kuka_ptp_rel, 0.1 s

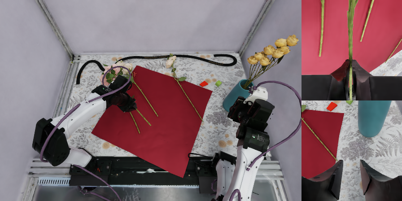R joints -24 36 48 -44 -11 1, 212 -362 237, 84 -16 -52, -26 -96 -11, 28. L joints -34 84 65 -46 -3 -76, 271 98 146, 39 -20 -90, 60 -69 41, 5. Camera -152 -15 950, 49 3 -87, 2 -100 -3

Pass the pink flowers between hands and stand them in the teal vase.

R: PTP_REL {A1 0.21, A2 1.25, A3 3.69, A4 -6.96, A5 -4.96, A6 -4.56}
R: GRIP(27.4)
L: PTP_REL {A1 -0.33, A2 0.07, A3 -0.68, A4 5.93, A5 2.44, A6 3.89}
L: GRIP(0.0)
